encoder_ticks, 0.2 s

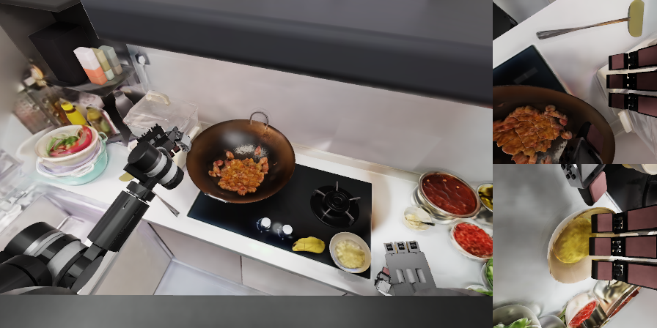R joints 74 -71 -91 -56 11 -55 -20, 355 -521 51, 63 46 -62, 66 -74 12, 24, tips -23 93 160, -35 115 144, -40 135 121, -37 155 96. L joints 40 95 120 58 44 -67 95, 733 261 233, 83 -50 -24, -22 -69 69, 62, tips -23 -98 158, -19 -162 173, -27 -182 148, -26 -201 120. Torso joints 96. Base. Camera 112 -1 937, 62 0 -79, 0 -100 0
2892,1237,1010,1415,2176,1418,1823,24,-23,93,160,-35,115,144,-40,135,121,-37,155,96,2505,3127,3416,2708,2547,1287,3127,62,-23,-98,158,-19,-162,173,-27,-182,148,-26,-201,120,96,0,0,2048

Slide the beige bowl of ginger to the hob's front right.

2891,1236,1004,1412,2172,1416,1822,23,-23,92,160,-35,115,145,-40,135,121,-37,155,96,2505,3127,3416,2708,2547,1287,3127,61,-23,-98,158,-19,-162,173,-27,-182,148,-26,-200,120,96,0,0,2048
